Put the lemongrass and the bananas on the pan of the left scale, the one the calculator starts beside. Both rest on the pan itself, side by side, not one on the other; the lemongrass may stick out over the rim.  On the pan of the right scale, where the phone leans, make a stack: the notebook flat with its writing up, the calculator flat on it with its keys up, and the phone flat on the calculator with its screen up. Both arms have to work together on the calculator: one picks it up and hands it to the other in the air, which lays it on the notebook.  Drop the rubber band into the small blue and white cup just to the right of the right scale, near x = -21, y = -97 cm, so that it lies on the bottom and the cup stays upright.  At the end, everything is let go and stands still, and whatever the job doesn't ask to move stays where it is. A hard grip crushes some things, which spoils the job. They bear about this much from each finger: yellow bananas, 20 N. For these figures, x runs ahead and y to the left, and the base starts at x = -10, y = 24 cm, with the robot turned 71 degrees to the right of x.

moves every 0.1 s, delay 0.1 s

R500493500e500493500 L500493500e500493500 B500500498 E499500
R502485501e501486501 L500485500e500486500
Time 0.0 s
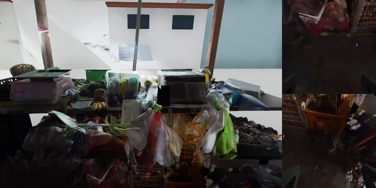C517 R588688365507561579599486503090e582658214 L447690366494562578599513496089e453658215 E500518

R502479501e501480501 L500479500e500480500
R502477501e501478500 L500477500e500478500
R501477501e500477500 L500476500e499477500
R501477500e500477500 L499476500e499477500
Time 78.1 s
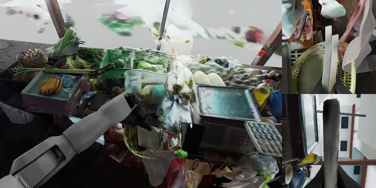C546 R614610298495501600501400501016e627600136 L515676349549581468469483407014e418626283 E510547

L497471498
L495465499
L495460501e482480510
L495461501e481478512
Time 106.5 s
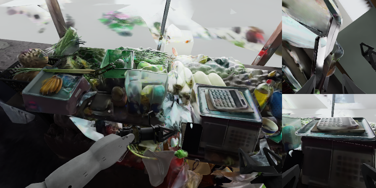C546 R606622301489511599599501511090e606622140 L541651332600499506503425434037e411639251 E510547

R549488487497490499500 L512518505506505499500
R537493491497493499500 L510513504504504499500
R516497496498496499500e502499503 L505504504e510502503
R506498499e494506503 L502499502
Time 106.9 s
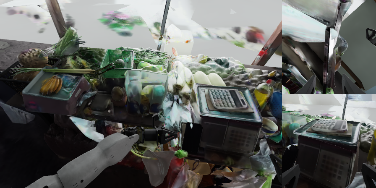C546 R621617297477515596597499523090e612616138 L545658333600499500500429430037e415640256 E510547

L501496501
L501498499
L501499499
L500498499
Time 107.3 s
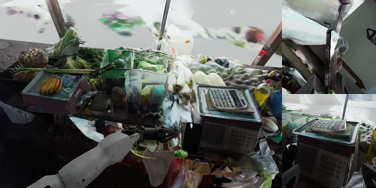C546 R621617297478514597598500522090e611617138 L545657334600498501499429429037e416640256 E510547

hold
hold
hold
L500498500
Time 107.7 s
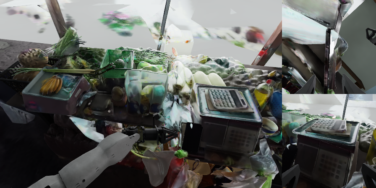C546 R621617297478514597597500522090e611617139 L545657334600498501499429430037e417641256 E510547

L500498500
L504499501501503498500
L509500501501506496500
L514502504501508495500
L516498507502509493500
L518497507502506495500
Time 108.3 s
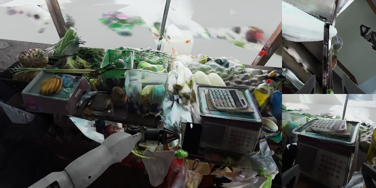C546 R621617297478514597597500522090e611617139 L549659333599490488485429431037e422641260 E510547

L518498505501503498500
L517496501
L517496498
L517497498500500500495
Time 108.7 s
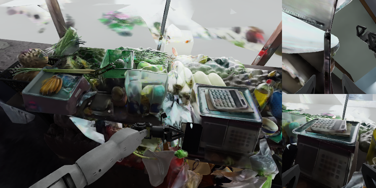C546 R621617297478514597597500522090e611617139 L555657333598487485480431431037e429642264 E510547

L517497499501500500495
L514499499
L511497500
L505498502500499500491
